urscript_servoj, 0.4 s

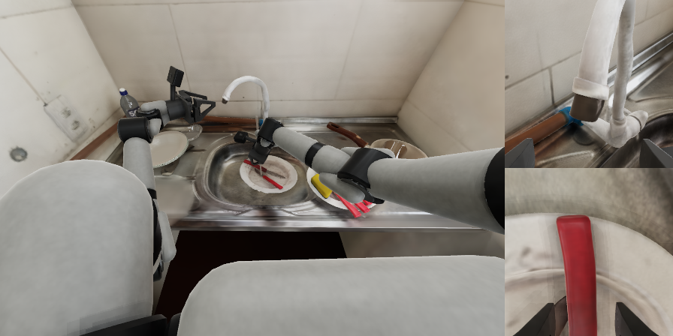R joints -39 -7 -39 -55 -19 49 -43, 634 40 -20, 27 25 -93, 89 -43 14, 29. L joints -10 14 19 -108 10 31 -67, 649 193 229, 61 -78 -11, -79 -62 2, 50. Torso joints 707. Base. Camera 64 62 523, 70 -1 -72, -2 -100 -1
servoj([-0.6782, -0.1171, -0.6780, -0.9676, -0.3403, 0.8608, -0.7580]) # right
rq_move(174) # right
servoj([-0.1754, 0.2525, 0.3252, -1.8780, 0.1690, 0.5433, -1.1735]) # left
rq_move(114) # left
set_torso([0.707])
set_base([0.000, 0.000, 0.0000])

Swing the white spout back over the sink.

servoj([-0.6344, 0.0175, -0.6730, -1.2724, -0.1927, 1.0111, -0.6854]) # right
rq_move(169) # right
servoj([-0.2480, 0.1777, 0.2341, -1.7667, 0.1116, 0.4949, -1.1007]) # left
rq_move(116) # left
set_base([0.000, 0.000, -0.0001])
